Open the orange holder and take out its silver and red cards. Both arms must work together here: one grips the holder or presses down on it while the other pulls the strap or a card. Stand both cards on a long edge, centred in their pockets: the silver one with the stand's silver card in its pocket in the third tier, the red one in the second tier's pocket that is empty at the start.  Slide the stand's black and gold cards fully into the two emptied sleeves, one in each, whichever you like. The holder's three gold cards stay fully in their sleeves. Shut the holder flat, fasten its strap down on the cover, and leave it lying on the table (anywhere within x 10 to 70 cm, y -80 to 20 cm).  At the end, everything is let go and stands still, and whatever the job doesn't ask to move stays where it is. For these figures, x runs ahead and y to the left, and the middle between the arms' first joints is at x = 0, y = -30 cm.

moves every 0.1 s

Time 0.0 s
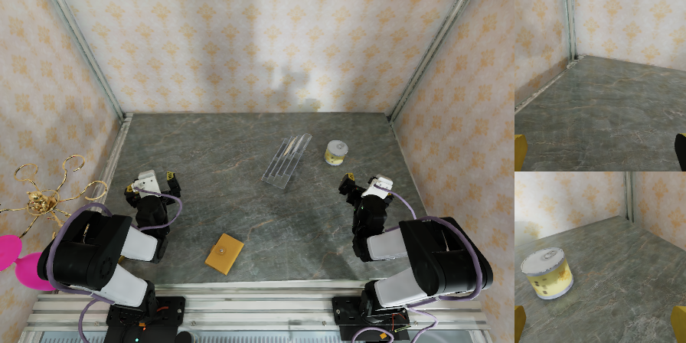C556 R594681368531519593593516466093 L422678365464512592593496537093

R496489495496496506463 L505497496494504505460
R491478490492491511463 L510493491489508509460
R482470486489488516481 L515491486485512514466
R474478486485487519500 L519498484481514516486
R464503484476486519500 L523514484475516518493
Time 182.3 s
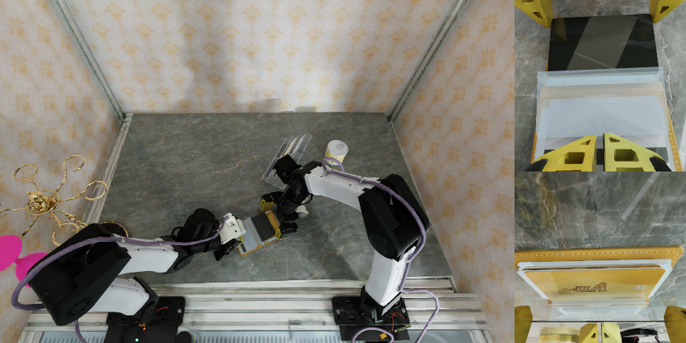C556 R515700335455586476543498410084 L495703328570561537544503410000

R495503500 L493512493496500505500
R496503500 L493512492496500505500
R498502500 L492513493496500505500
L493513492495500504500
L493512492495500504500
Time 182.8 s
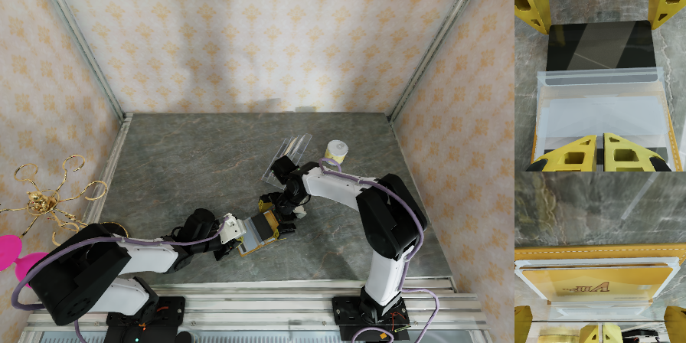C556 R513701335455586476544498410084 L495703327570561537544503410000

L493512493495499505500
R499501500500500499500 L493513493496500505500
R497500499501500498500 L492513493496500505500
R495500499502500496500 L493512492495500504500
R494499498502500495500 L493512492495500504500
R493500498503500495500 L492513493495499505500
R494500498502501495500 L493512493496500505500
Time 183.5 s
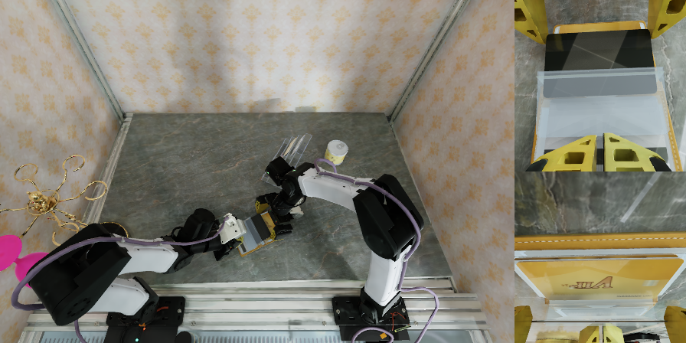C556 R511701334457587477544498410084 L495703327570561537544503410000

R495500498502501495500 L492513493496500505500
R495500498502501496500 L493512493495500504500
R495500498502501496500 L493512493495500504500
R495500498502501496500 L492513493495499505500
R496500499502501497500 L492513493495499505500
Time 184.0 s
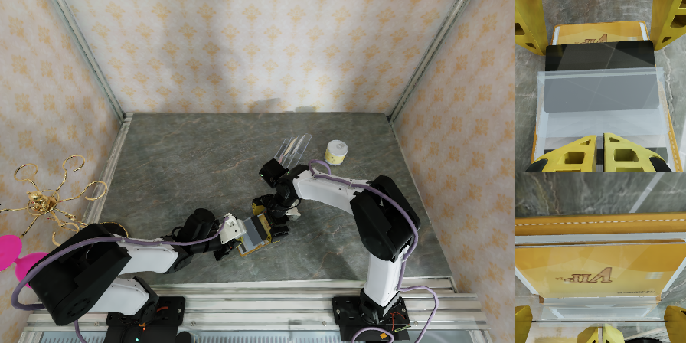C556 R509702333460589478544497410084 L495703327570561537544503410000

R498500500501501497500 L492513493496500505500
L493512492496500504500
L493512493495500504500
L493513493495499504500
L492513493496500505500
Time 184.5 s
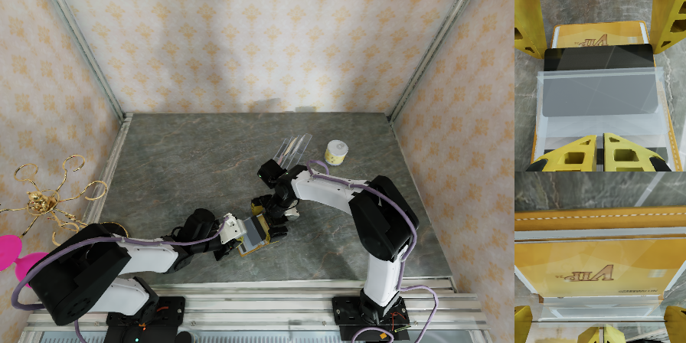C556 R508702333461589478544497410084 L495703327570561537544503410000

L492513493496500505500
L493512493496500505500
L492513493495499505500
L492513493495499504500
L493512492495500504500
L493513492496500505500
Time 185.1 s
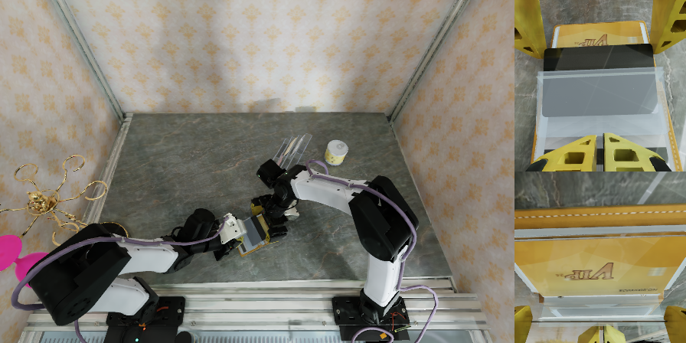C556 R508702333462590479544497410084 L495703327570561537544503410000

R501499500500500500514 L493512493496500505500
R501500500500500500507 L492512493496500505500
L493512493495500504500
L493513492495500504500
L493513493495499504500
L493512493495499505500
R504501501501499499500 L492513493496500505500
R507502502502499497500 L493513493496500505500
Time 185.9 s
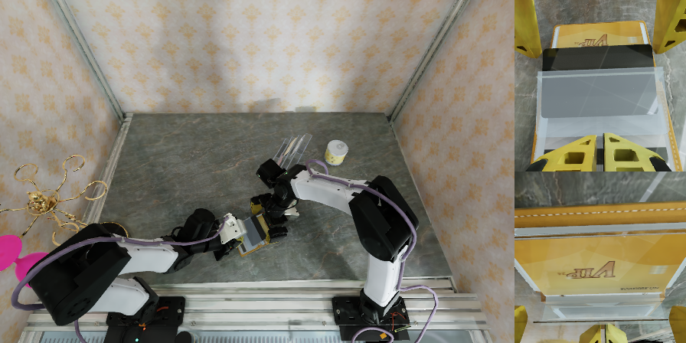C556 R508701333462590479543497410091 L495703327570561537544503410000

R509502502502500497500 L493512492495500504500
R510503502502499496500 L493512493495500504500
R512503502502499495500 L493512493495500504500
R513503502502499495500 L493512493496500505500
R511502501502499496463 L492513493495499505500
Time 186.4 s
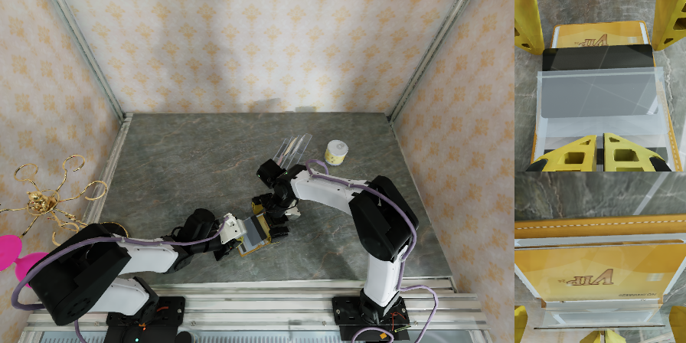C556 R509702334464591480543497410088 L495703327570561537544503410000

R509501501501499497463 L492513493495499504500
R508501501501499498470 L493512493495500504500
R508501501501499498470 L493512493496500505500
R508501501501499498470 L492513493496500505500
R508501501 L492513493496500505500
R507501500 L493512493495500504500
R506501500 L493512493495499504500
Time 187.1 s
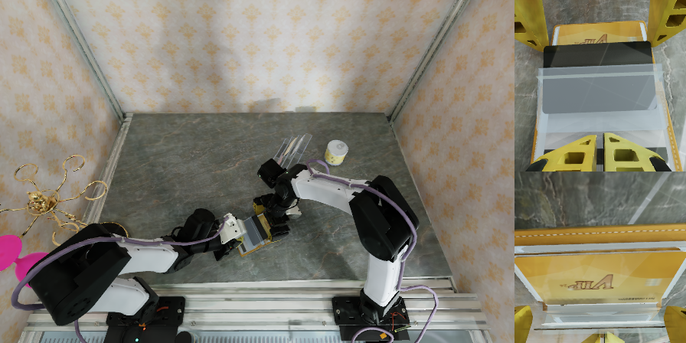C556 R510702334465592481543497410084 L495703327570561537544503410000

R504500499 L493513493495499505500
R504500499 L492513493496500505500
R503500498 L493512493496500504500
R502500498 L493512492495500504500
R502500498 L493512493495499504500
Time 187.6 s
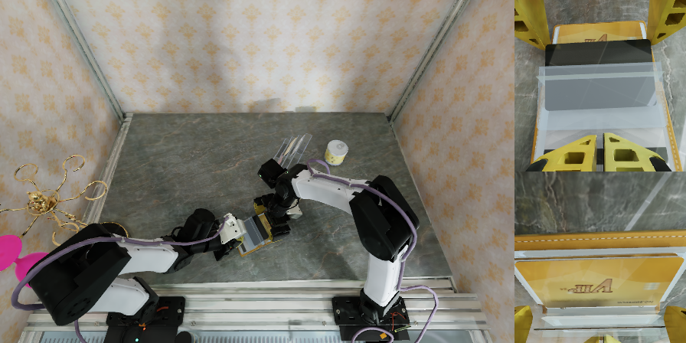C556 R511703334466592481544497410084 L495703327570561537544503410000

R501500498 L493512493496500504500
R501499499 L492512493496500505500
L492513493496500505500
L492512493495499504500
L493512493495499504500
R499499499500500500514 L492512493496500505500
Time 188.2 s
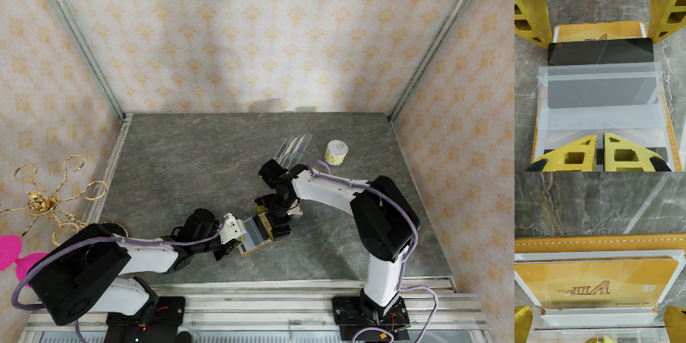C556 R512703334467592481544497410084 L495703327570561537544503410000

R499499499500500500509 L492513493496500505500
R499499500500500500508 L492512493496500505500
R497498501 L493512493495499504500
R497498501 L492513493495499504500
R497498501 L492512493496500505500
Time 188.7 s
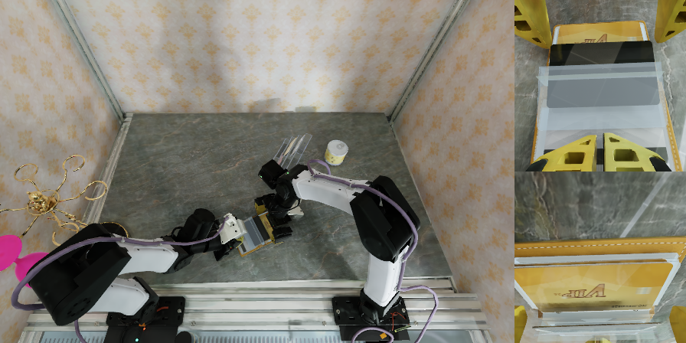C556 R512703334468593481544497410092 L495703327570561537544503410000

R497498501 L492513493496500505500
R497498501 L492513493496500505500
R497498501 L493512493495499504500
R497498501 L493512493495499504500
R498498502 L492512493496499504500
R498498502 L492513493496500505500
R498499502 L492512493496500505500
R498499502 L493512493495500505500
R498499502 L492513493495499505500
R498499502 L492512493495499504500
R498499502 L492512493495499504500
R499499502 L493512493496500505500
R499499502 L492513493496500505500
R498499502 L493512493496500505500
R498499502 L493512493495499504500
R498499502 L493512493495499504500
R499499502 L493512493496500504500
R499499502 L492512493496500505500
L492513493496500505500
R503500503 L492513493495499505500
R508502504 L493512493495499504500
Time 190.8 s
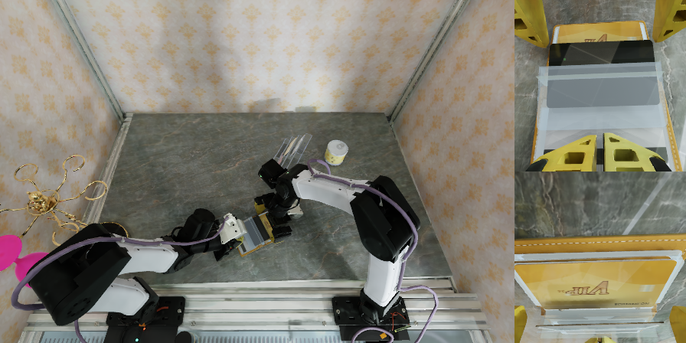C556 R512702334467593481544497410092 L495703327570561537544503410000

R508502503 L493512493495499504500
R507502502 L493512493496500505500
R505502500500499500462 L493512493496500505500
R504502499500498500462 L493512493496500504500
R504502498499498500480 L493512493495500504500
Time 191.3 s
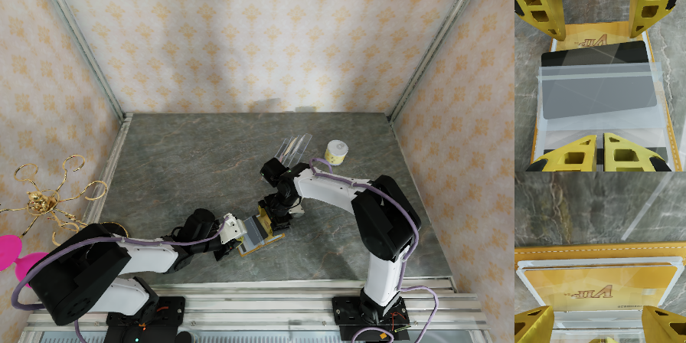C556 R513702335467593482543498410055 L495703327570561537544503410000

R504502498 L493512493495500504500
R503502498 L492512493495499505500
R502502497 L493512493495499505500
R502502496 L492513493496499505500
R502502496 L493513493495500504500
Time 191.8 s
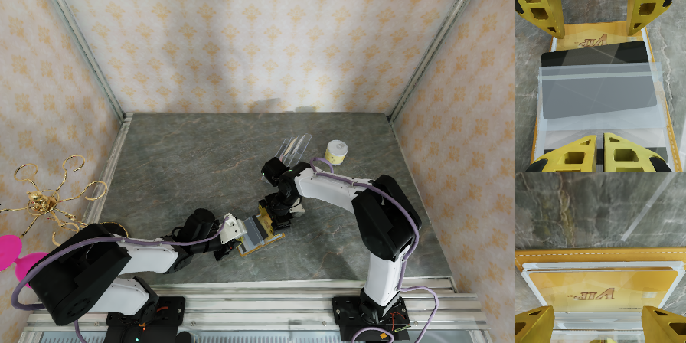C556 R513702336467593482544499410055 L495703327570561537544503410000

R502502496 L493512492495500504500
R502502496 L493512492495500504500
R497502494 L492513493496500505500
R492502493 L492513493496500505500
R492502493 L492512493496499505500
R491502494 L492513493495499505500
R490501494 L492513493495500504500
R488501494 L493512492495500504500
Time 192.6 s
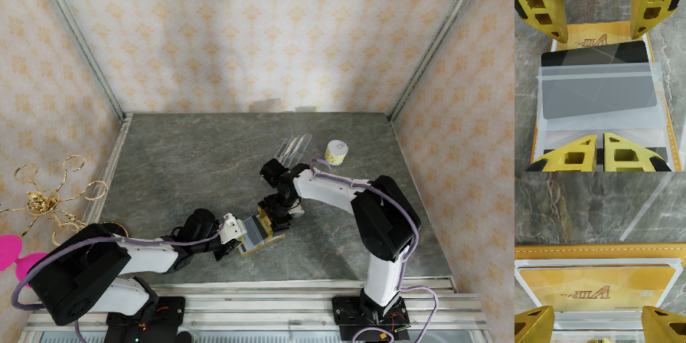C556 R513703335467593481545498411054 L495703327570561537544503410000

R488502494 L493512493496500504500
R487502495 L492512493496499505500
R487502496 L492513493496499505500
R486501497 L492513493495500504500
R485501498 L493512492495500504500
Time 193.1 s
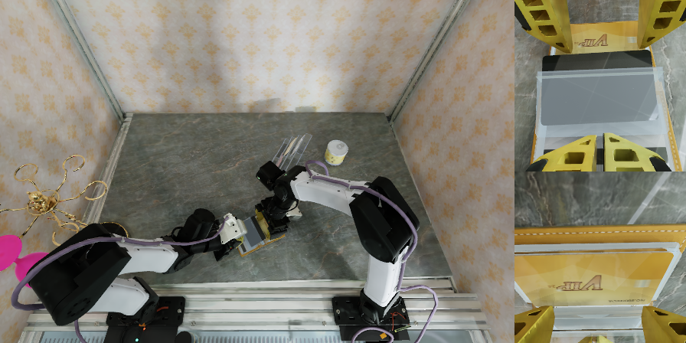C556 R511703332468593480545497411054 L495703327570561537544503410000

R487502499 L493512493495500504500
R488501501 L492513493496499505500
R489502502 L492513493496500505500
R489501502 L492512493496500505500
R489501502 L493512493495500504500
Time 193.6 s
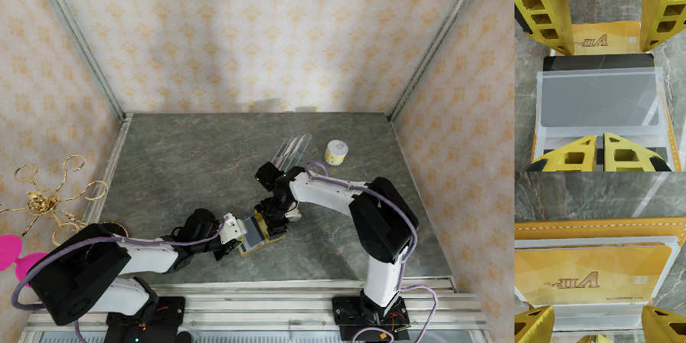C556 R510703332468593480544496410054 L495703327570561537544503410000

R489501502 L493512493495499504500
R490501503 L492513493495499505500
R491501503 L492512493496499505500
R492501503 L492512493496500505500
R494501503 L493512492495500504500
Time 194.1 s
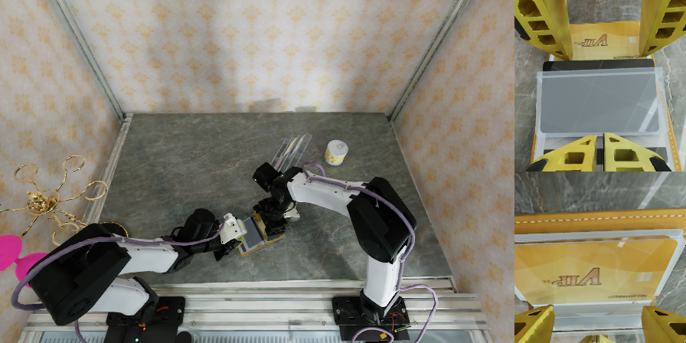C556 R509703331469593480544496410054 L495703327570561537544503410000

R495501502 L493512492495500504500
R495500502 L493512493495500504500
R495500502 L492513493496500505500
R495500502 L492512493496500505500
R495500501 L492512493495499505500
R495500500 L492512493495499504500
R494500499 L492512493495499504500
R494500498 L493512493496500505500
R494500497 L492512493496500505500
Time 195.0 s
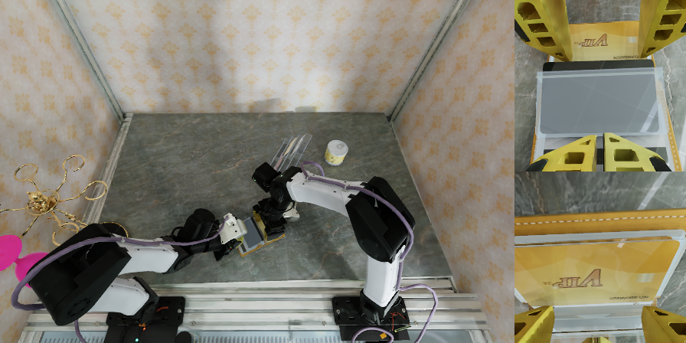C556 R509703332470593480543495410054 L495703327570561537544503410000

R493500497 L492512493496500505500
R493500497 L493512493495499504500
R493500497 L492512493495499504500
R493500497 L492512493495499505500
R493500497 L492512493496500505500
R493500497 L493512493496500505500
R493500497 L493512493496500504500
R493500497 L493512493495499504500
R493500497 L493512493495499504500
R499498500 L492513493496499505500
R504497504 L492512493496500505500
R508494506 L493512493496500504500
R512491507 L493512492495500504500
R520488506499500505460 L493500493495499504500
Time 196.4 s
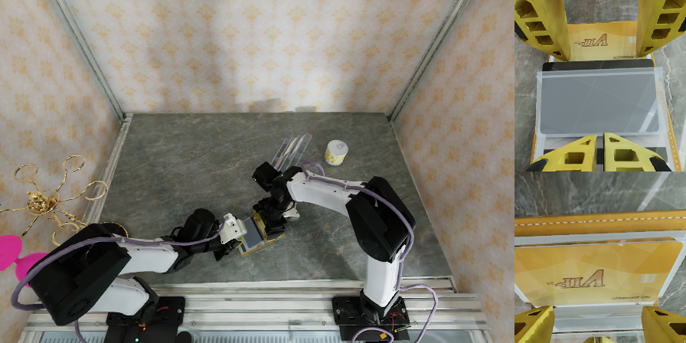C556 R509703333468593481543496410045 L495703327570561537544503410000

R529486506499499506460 L492488493496499505500
R538487500498499506466 L494486494489494505540
R542489491498498505484 L499482500485489503540
R539496479497497505500 L505479508483484501540
R535501473497496505500 L506476512483481499540
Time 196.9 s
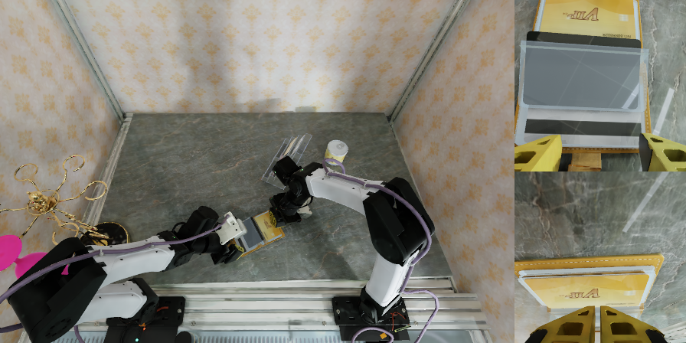C556 R519701334460590480541498409000 L493703322562573528550489414056

R525507477497496504500 L506474513484478499540
R517510485499497503500 L506474514484477498527
R511512492500498502500 L507474515485476498511
R511515493 L511470518487476497500
R512512492 L514470520488476496500
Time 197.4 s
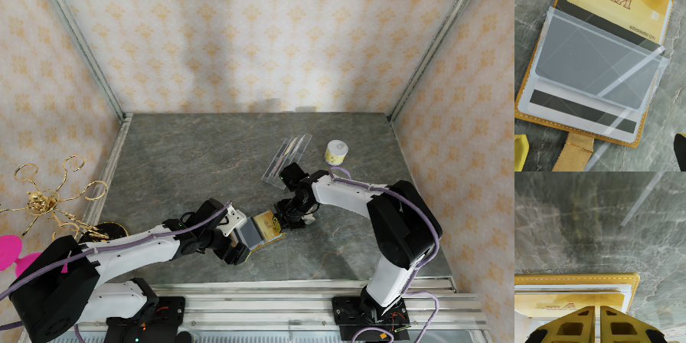C556 R520703331456587479543500410000 L492701322550584522571474435091

R515512491499498498500 L514471521489476496500
R517512491498499496500 L512474521489475497500
R518512490498499495500 L513475521490475497500
R519512490498499495500 L513476521491474498500
R519512490498499495500 L513477521491474498500
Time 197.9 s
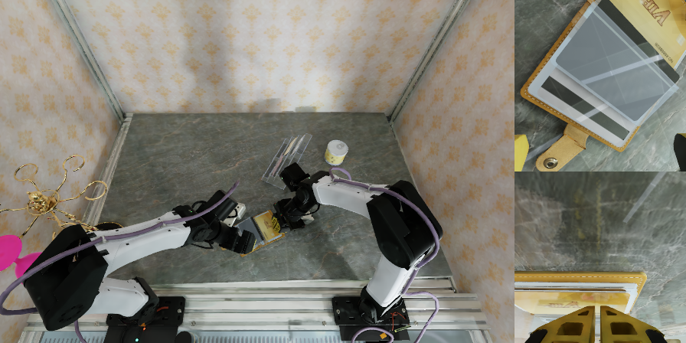C556 R519703332453586479543501410000 L492700324539591515588468464091

R518511490497499494500 L512478522492474498500
R518511489497499494500 L511480523493474498500
R518511489497499494500 L511482523493473499500
R518511489497499494500 L511484523494473499500
R518511490498499493500 L511486525495473500500
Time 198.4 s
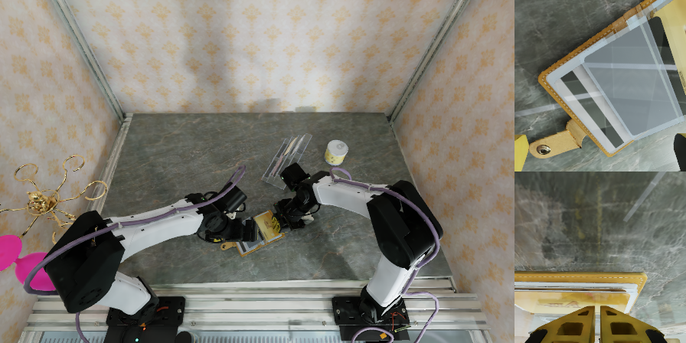C556 R519703332453586479543502410000 L491700326528596509596472497091

R519511490498499493500 L511488525495473500500
R519511490498499493500 L511489526496472501500
R518511490497499493500 L510490527496472501500
R518511489497499494500 L509490528498472502500
R518511489497500494500 L509491528499474502500
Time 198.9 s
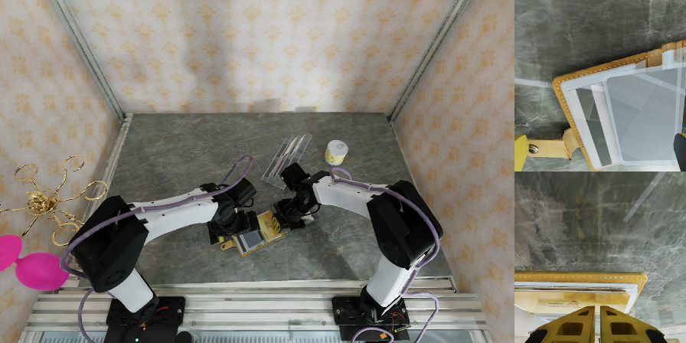C556 R519703332453586479543502410000 L491702328518598503595482526091

R518511489497500493500 L508490527501478501500
R518511490497500493500 L508491524503485499500
R518511490497500493500 L508493521504490497500
R518511489497500493500 L509495520505493497500
R518511489497500493500 L510498520506495497500
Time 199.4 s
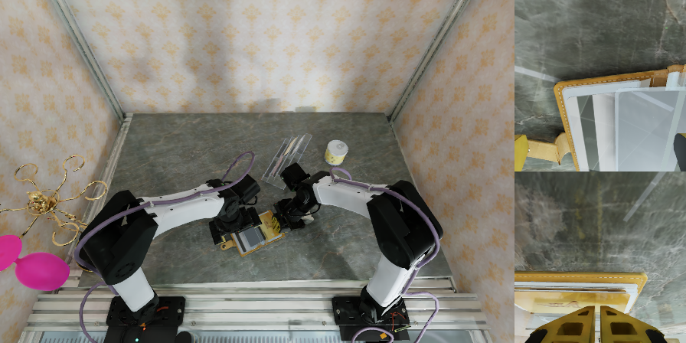C556 R519703332453586479543502410000 L492703330514599502590487541091

R518511490497500493500 L510498520506496497500
R518511489497500493500 L509497520506496497500
R518511489497500493500 L508497520506496497500
R518511490497500493500 L508497521506496497500
R518511490497500493500 L508497521506496497500
R518511490497500493500 L508497520506496497500
R518511489497500493500 L509497520506496497500
R518511489497500493500 L509497520506496497500
R518511490497500493500 L506489516506496497500
R518511490497500493500 L503480511506496497500
R518511490497500493500 L504482514506496497500
R518511489497500493500 L505483517506496497500
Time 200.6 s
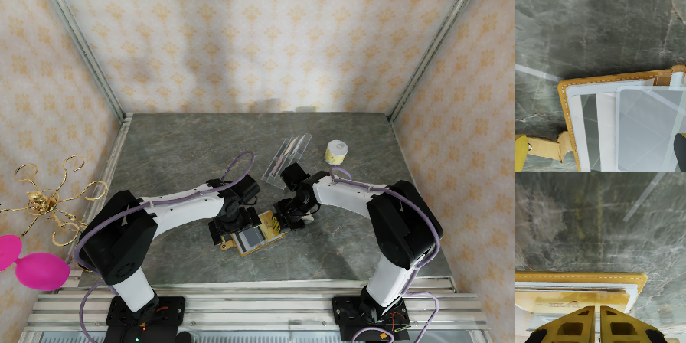C556 R519703332453586479543502410000 L491703330513599501590488542091

R518511490497500493500 L507484518506497496500
R518511489497500493500 L509485521507497496500
R518511489497500493500 L510485523507497496500
R518511489497500493500 L511485523507497496500
R518511489497500493500 L511485523507497496500
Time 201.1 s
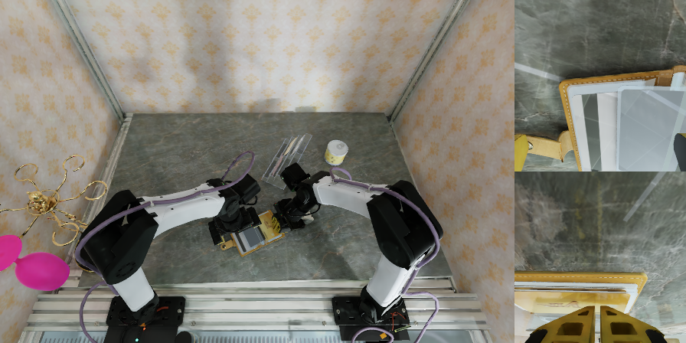C556 R519703332453586479543502410000 L491703330512599501590489542091

R518511489497500493500 L511486522507497495500
R518511490497500493500 L511486522507497495500
R518511490497500493500 L511486522507497495500
R518511489497500493500 L511486522507497495500
R518511489497500493500 L509488519506498496500
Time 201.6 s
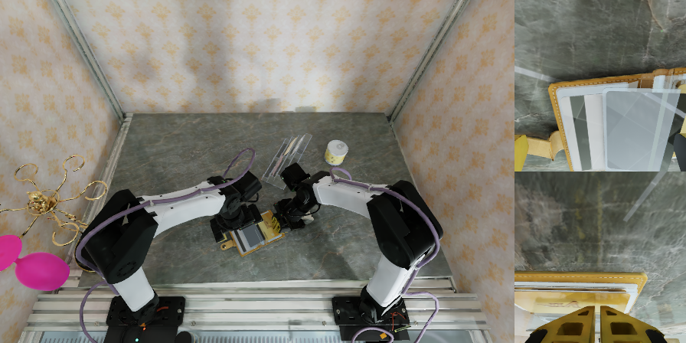C556 R519703332453586479543502410000 L493701332514599503589486543091

R518511490497500493500 L506492514505498497500
R518511490497500493500 L504496509504499498500
R518511489497500493500 L503498506503499498500
R518511489497500493500 L503498504
R518511490497500493500 L502498503
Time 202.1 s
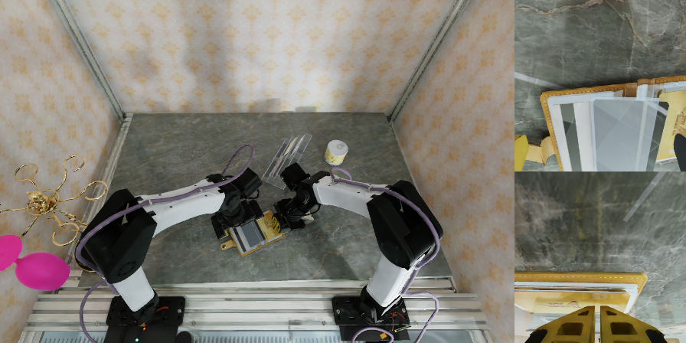C556 R519703332453586479543502410000 L494700335515599506588484544091

R518511489497500493500 L501498501
R518511489497500493500
R518511490497500493500
R518511489497500493500
R518511489497500493500 L500502499
R518511490497500493500 L500505500500498500500
R518511489497500493500 L500505499
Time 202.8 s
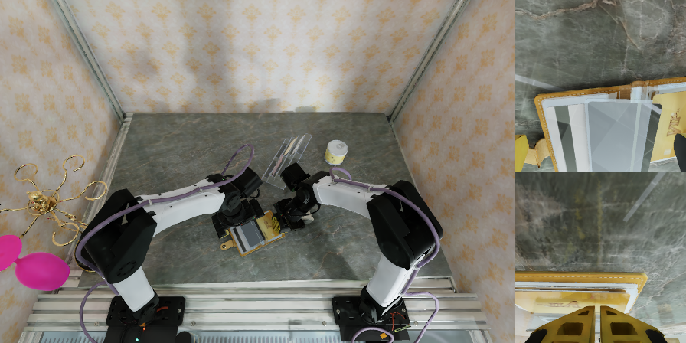C556 R519703332453586479543502410000 L494700336516598508588482544091

R518511489497500493500 L499508498
R518511489497500493500 L498512497499498501500
R518511490497500493500 L498512496
R518511490497500493500 L497513495498499502500
R518511490497500493500 L497512494497500502500
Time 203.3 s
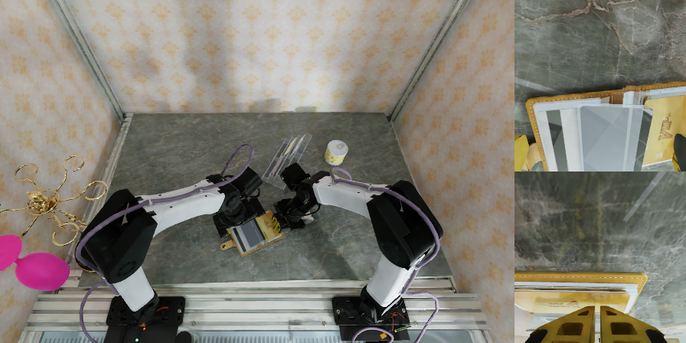C556 R519703332453586479543502410000 L495700337517598510586480546091

R518511489497500493500 L497513494497500503500
R518511490497500493500 L496514493497500503500
R518511490497500493500 L496514493497500503500
R518511489497500493500 L496513493497501503500
R518511489497500493500 L496513493497501503500
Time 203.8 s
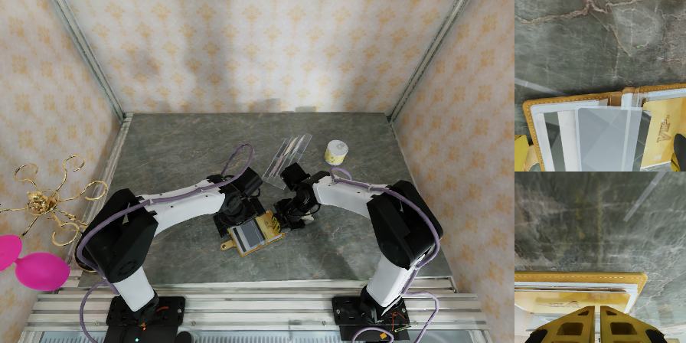C556 R519703332453586479543502410000 L495701337517598510586480547091

R518511489497500493500 L496513493497501503500
R518511489497500493500 L496511494497501503500
R518511489497500493500 L497506496
R518511490497500493500 L499502498
R518511489497500493500
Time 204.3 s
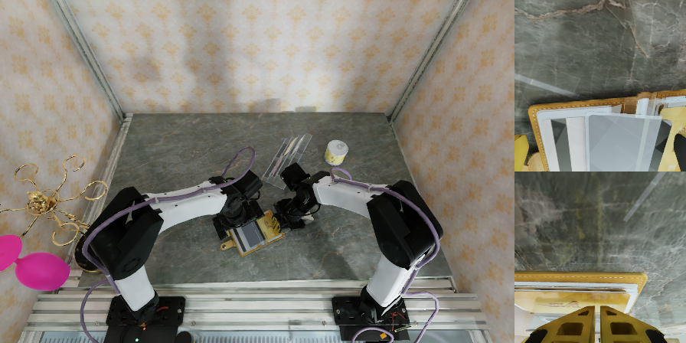C556 R519703332453586479543502410000 L494704336515599507587483547091

R518511489497500493500
R518511489497500493500
R518511490497500493500 L501500500
R518511490497500493500 L502500500
R518511490497500493500 L504500502
R518511490497500493500 L506499503
R518511489497500493500 L508498504
R518511489497500493500 L510496505
R518511490497500493500 L511496506
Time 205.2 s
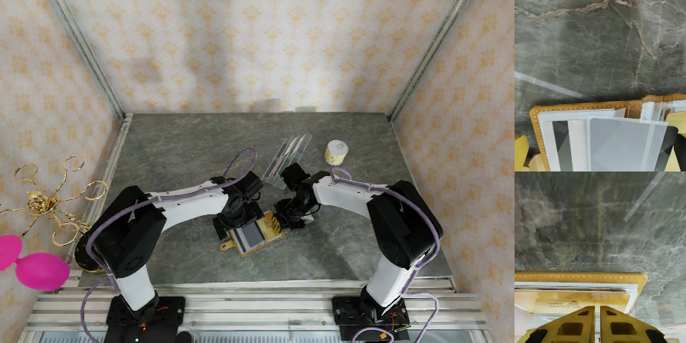C556 R519703332453586479543502410000 L494705336514599506587485547091

R518511490497500493500 L512495507
R518511490497500493500 L512495506
R518511490497500493500 L511495506502500498500
R518511489497500493500 L511495506502500497500
R518511490497500493500 L511495506502500497500
R518511490497500493500 L511495506502500497500
R518511490497500493500 L511495506502500497500
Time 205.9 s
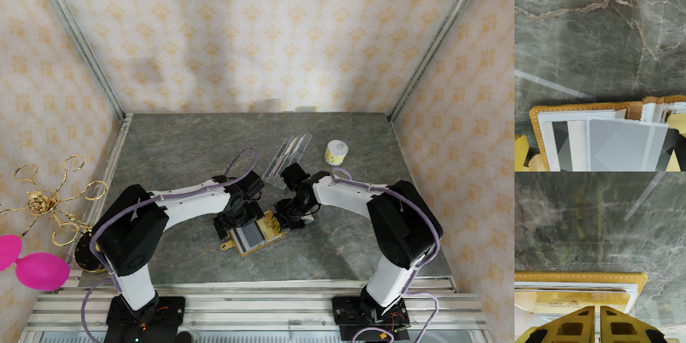C556 R519703332453586479543502410000 L494705336512599505587487548091

R518511489497500493500 L511495506503500497500
R518511489497500493500 L511495505503500497500
R518511490497500493500 L511495505503500496500
R518511490497500493500 L511495505502500496500
R518511490497500493500 L510495506502500496500
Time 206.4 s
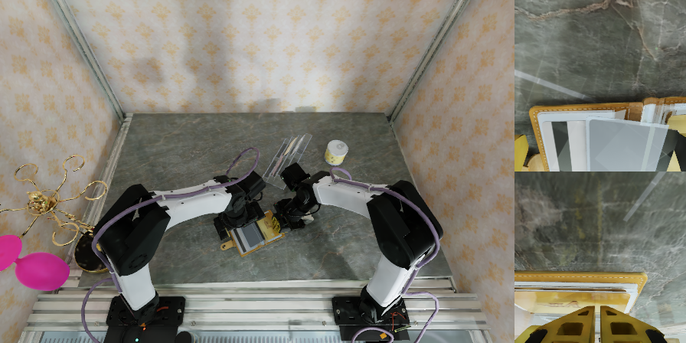C556 R519703332453586479543502410000 L494705336511599505587488548092

R518511490497500493500 L510495506502501496500
R518511490497500493500 L509495506502501496500
R518511489497500493500 L509494505503501495500
R518511489497500493500 L509494505503501495500
R518511490497500493500 L507494503503502495500
R518511489497500493500 L504493501503502495500
R518511489497500493500 L502493499503503496500
R518511490497500493500 L500492497502503495500
R518511490497500493500 L500493497502503495500
R518511489497500493500 L497493496502503496500
